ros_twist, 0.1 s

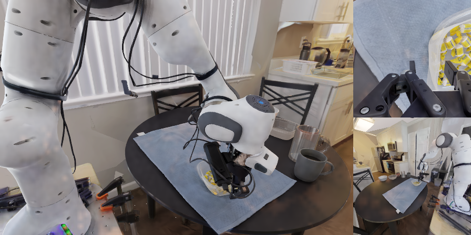R 482 -186 45, 9 20 -97, 42 88 22, 48. Camera 58 -499 528, 51 76 -40, 83 -55 0

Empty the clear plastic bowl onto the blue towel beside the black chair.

twist: {linear: {x: 0.000, y: 0.000, z: 0.000}, angular: {x: 0.00, y: 0.00, z: 0.00}}
gripper: {position: 0.048}
